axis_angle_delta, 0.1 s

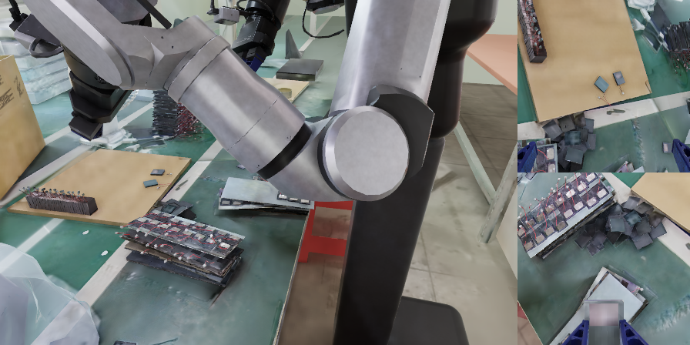R 289 -8 247, 21 65 -73, 74 -60 -32, 22. L 401 261 281, 54 -57 -62, -21 -80 56, 90. Camera 50 712 461, 23 -84 -49, -97 -26 0

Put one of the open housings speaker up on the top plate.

right position: 0.7 1.6 3.0; rotation: 0.77 -0.19 0.61 6.5; gripper: 1.1
left position: -0.6 -0.9 0.6; rotation: -0.80 0.52 -0.29 6.9; gripper: 8.5
